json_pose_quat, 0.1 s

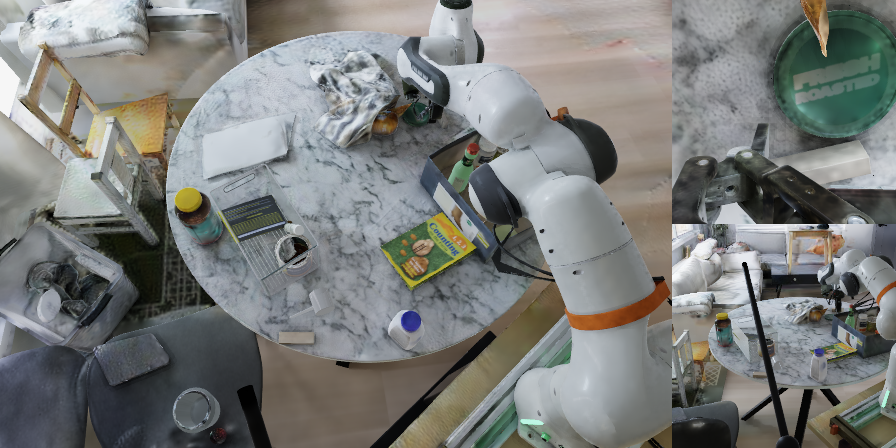R 695 -370 23, -1 -3 -100, 77 -63 1, 88. Camera 220 382 971, 35 -29 -89, -64 -76 0
{"arm": {"position": [0.695, -0.370, 0.023], "rotation": [0.011, 0.904, 0.428, -0.010], "gripper": 0.088}}

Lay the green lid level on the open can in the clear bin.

{"arm": {"position": [0.698, -0.367, 0.008], "rotation": [0.000, 0.911, 0.413, -0.002]}}
